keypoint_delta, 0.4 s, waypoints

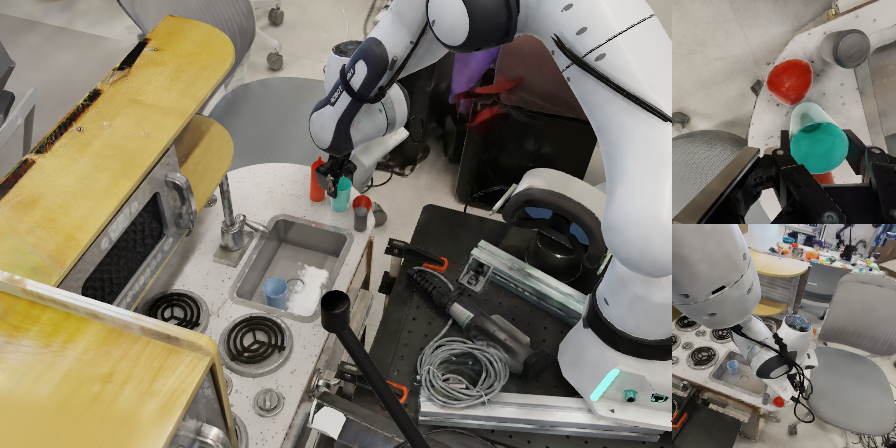R 14 985 1064, -4 100 3, -64 0 -77, 49. Camera 1043, 0 72 70, 100 0 0

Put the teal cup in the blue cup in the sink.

R484476473474500469526500530
